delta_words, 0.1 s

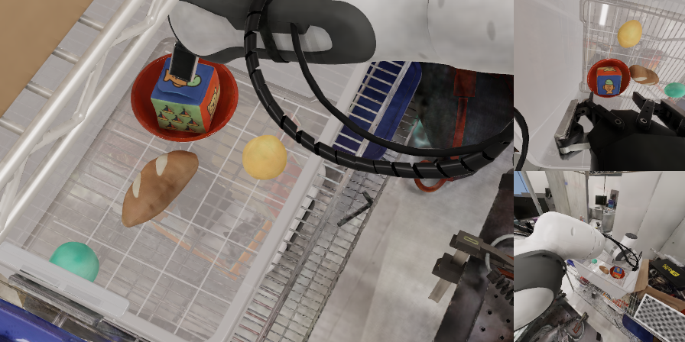R -86 940 692, -18 98 5, -30 0 -96, 88. Camera 1108, 0 88 48, 100 0 0

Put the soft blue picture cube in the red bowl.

R right 7 up 1 near 4 tipright 1 open 1
